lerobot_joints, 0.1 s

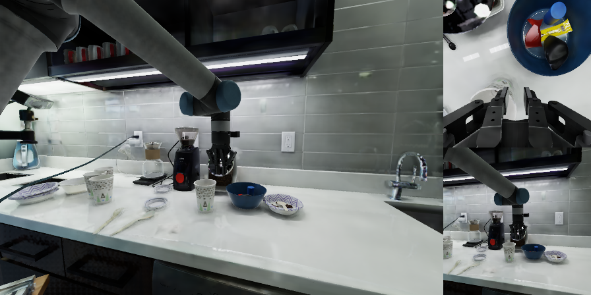R joints -174 -64 91 -117 -90 -19, 619 206 160, 1 1 -100, 43 -90 0, 22. Camera 307 -313 310, 52 85 -10, 85 -52 0
{"j1.pos": -173.6, "j2.pos": -64.3, "j3.pos": 90.8, "j4.pos": -117.1, "j5.pos": -89.7, "j6.pos": -19.4, "grip.pos": 26}

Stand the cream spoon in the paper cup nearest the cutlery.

{"j1.pos": -171.6, "j2.pos": -77.4, "j3.pos": 109.8, "j4.pos": -123.8, "j5.pos": -89.3, "j6.pos": -18.2, "grip.pos": 26}
